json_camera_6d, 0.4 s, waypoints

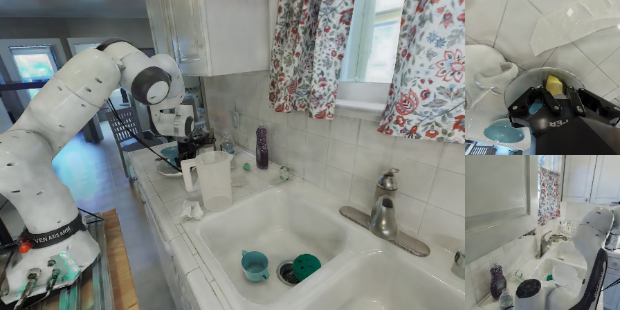R -247 74 1196, -7 89 45, -43 38 -82, 43. Camera 532, -8 -92 -39
{"arm": {"position": [-0.247, 0.074, 1.196], "rotation": [0.901, 0.253, -0.352, -0.427, 0.381, -0.820], "gripper": 0.043}}

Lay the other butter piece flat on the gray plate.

{"arm": {"position": [-0.249, 0.048, 1.184], "rotation": [0.899, 0.253, -0.358, -0.432, 0.379, -0.818], "gripper": 0.051}}
